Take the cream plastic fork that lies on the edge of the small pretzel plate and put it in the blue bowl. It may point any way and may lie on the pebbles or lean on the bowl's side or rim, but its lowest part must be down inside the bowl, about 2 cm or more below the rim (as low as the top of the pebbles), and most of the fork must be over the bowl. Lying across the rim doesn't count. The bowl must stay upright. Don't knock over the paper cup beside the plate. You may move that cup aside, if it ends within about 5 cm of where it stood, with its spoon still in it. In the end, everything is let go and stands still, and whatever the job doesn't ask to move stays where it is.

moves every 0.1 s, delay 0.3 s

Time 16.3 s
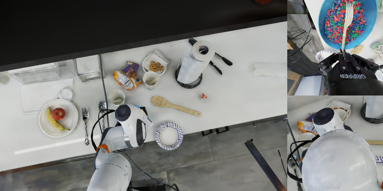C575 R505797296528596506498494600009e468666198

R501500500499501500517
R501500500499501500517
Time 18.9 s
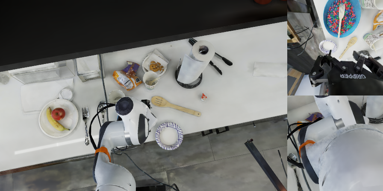C575 R508773296529596505498495600087e472661186

R498500498
R498500498
R499500498
R499500498
R499500498
R499500498
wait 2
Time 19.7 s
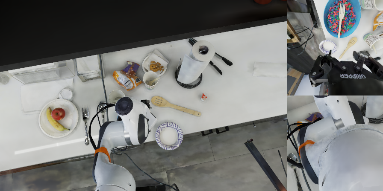C575 R508773296529596505498496600087e472661186

hold
hold
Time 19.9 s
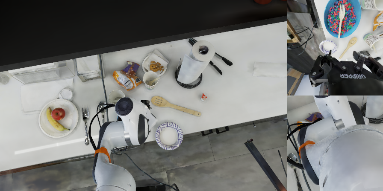C575 R508773296528596505498495600087e472661185

hold
hold
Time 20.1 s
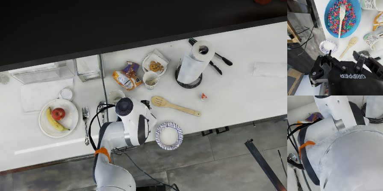C575 R508773295528596505498495600087e472661185

hold
hold
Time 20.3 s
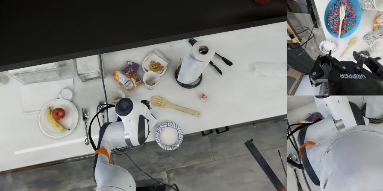C575 R508773295528596505498495600087e472661185

hold
hold
